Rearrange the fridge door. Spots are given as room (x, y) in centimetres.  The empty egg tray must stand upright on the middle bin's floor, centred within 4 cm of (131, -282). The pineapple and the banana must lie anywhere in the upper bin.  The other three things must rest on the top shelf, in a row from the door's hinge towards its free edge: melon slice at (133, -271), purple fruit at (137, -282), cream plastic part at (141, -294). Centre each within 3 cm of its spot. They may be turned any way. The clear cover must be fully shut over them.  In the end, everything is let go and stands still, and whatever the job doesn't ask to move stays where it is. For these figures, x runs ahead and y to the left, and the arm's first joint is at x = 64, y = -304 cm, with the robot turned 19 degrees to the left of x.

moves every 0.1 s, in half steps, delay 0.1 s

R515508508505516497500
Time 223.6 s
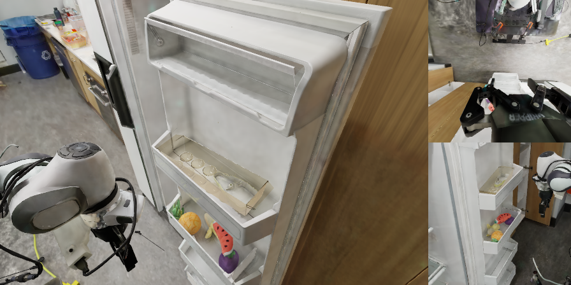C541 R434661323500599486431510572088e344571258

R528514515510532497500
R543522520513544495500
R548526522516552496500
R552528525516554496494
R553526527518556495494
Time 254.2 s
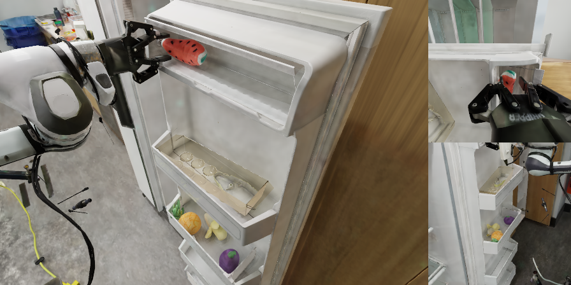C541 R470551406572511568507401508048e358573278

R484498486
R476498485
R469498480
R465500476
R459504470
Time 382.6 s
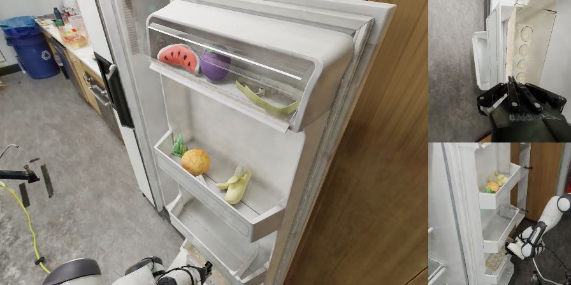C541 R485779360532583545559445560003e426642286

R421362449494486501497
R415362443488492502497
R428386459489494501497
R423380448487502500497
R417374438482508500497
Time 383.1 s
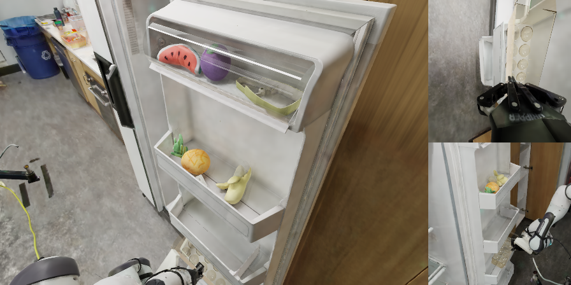C541 R477764352529585543558448563003e423624280

R402362425481510499497
R417380442485508497497
R412372436485508497497
R417362438485506497497
R434384449487504498497
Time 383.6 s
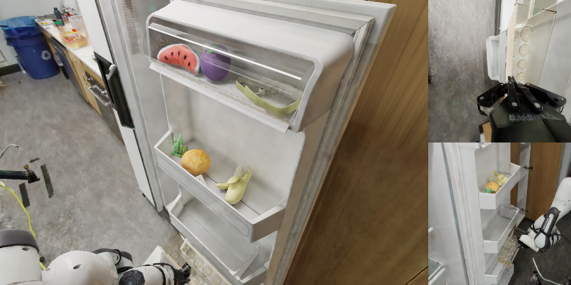C541 R466750343530589534562455564003e411604283

R435370453487502500497
R447352465484500504497
R454332472483500507497
R463356481488500504497
R464348487491498505497
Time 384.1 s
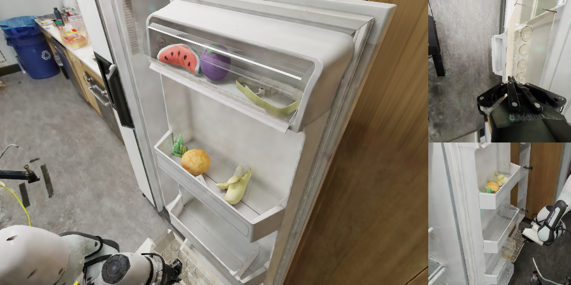C541 R461732339529592525564462566003e392587283

R462348484491498509497
R466338482490498512497
R468322487492498511497
R473362487494498506497
R480366492
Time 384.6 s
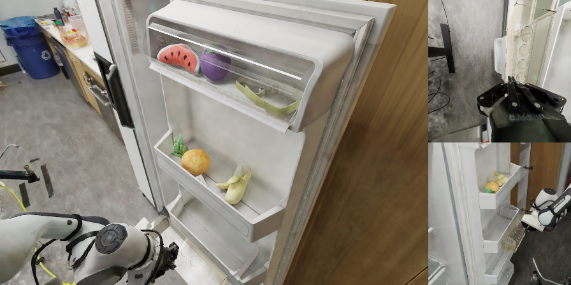C541 R459707340522595522566469568003e371575276

R485368497496498502497
R507374521500498500497
R530378543503498496497
R544412554505498493497
R544448554505498493497
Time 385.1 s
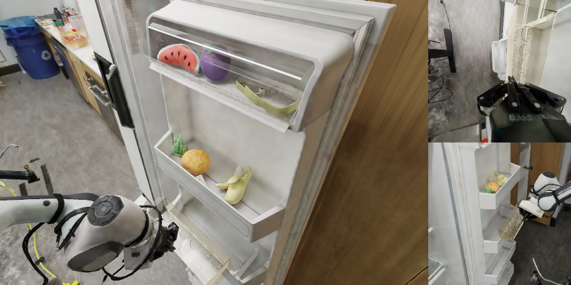C541 R462685345522595523566468568003e361572270

R540476546503500494497
R534492539
R529498534502500495497
R528498531503498494497
R523496526502498492497
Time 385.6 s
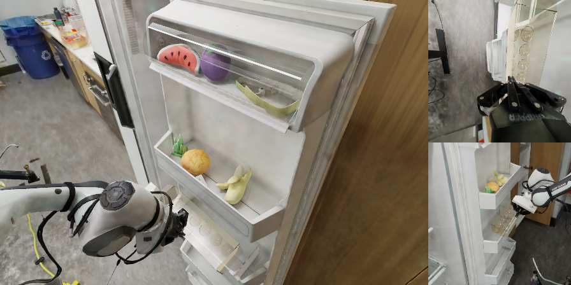C541 R469682353524594526566465566003e366573274

R518494522502498492497
R515492519502500492497
R512492519502500492497
R512492519502500492497
R512490519502498492497
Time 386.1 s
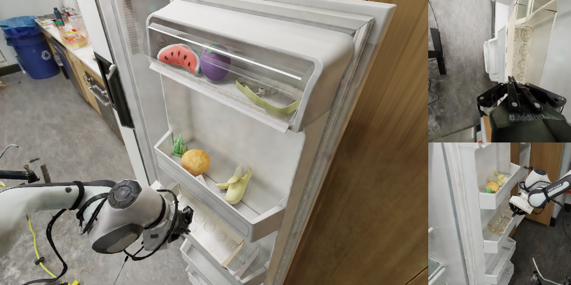C541 R473683356525593527566463566003e370574276

R507490514502498492497
R505488509502498495497
R501486506502498495497
R498484505502498495497
R497484504502498495497
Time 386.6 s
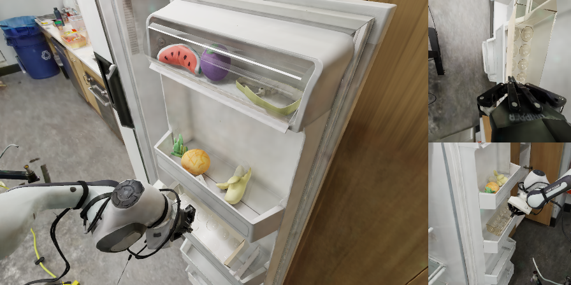C541 R474684358526592528565462565003e371575277

R497484504
R496486502
R495488498
R495490496
R494492492
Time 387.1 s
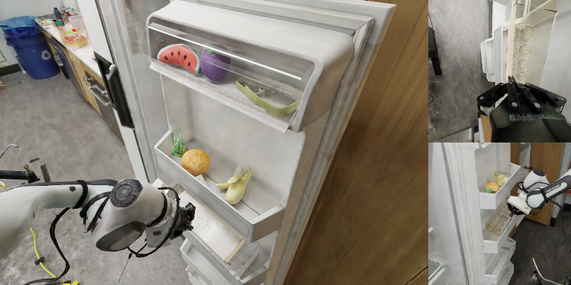C541 R474683359527592529564460565003e371575277

R495494491
R494498489
R495502491
R496504493
R498502496
